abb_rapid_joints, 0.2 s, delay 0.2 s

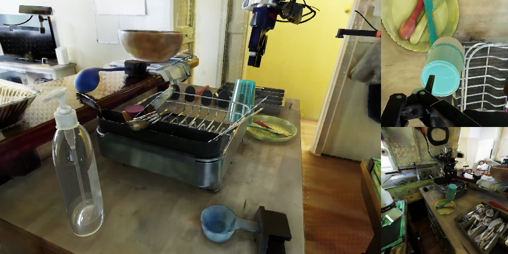R joints -8 -3 -14 -122 13 116 -26, 494 -149 227, 2 22 -98, 3 98 22, 84. Camera 386 601 373, 35 -83 -44, -92 -40 3
MoveAbsJ [-8.1,-3.2,-13.8,-122.4,13.0,116.1,-26.4], vmax, fine, tool0;
g_MoveTo 84.0;

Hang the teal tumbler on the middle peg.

MoveAbsJ [-10.6,4.7,-15.9,-112.8,17.7,108.8,-33.7], vmax, fine, tool0;
